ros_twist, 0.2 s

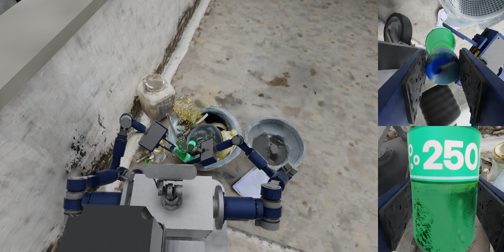R 336 -59 361, -15 82 -56, 95 -3 -30, 49. L 367 44 443, -22 -76 -61, 70 -56 45, 29. Camera -182 -49 1554, 53 0 -85, 3 -100 2

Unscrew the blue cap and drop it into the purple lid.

right_twist: {linear: {x: 0.000, y: 0.000, z: 0.000}, angular: {x: 0.00, y: 0.00, z: 0.00}}
right_gripper: {position: 0.007}
left_twist: {linear: {x: 0.002, y: 0.001, z: -0.001}, angular: {x: -0.01, y: 0.02, z: 0.02}}
left_gripper: {position: 0.023}
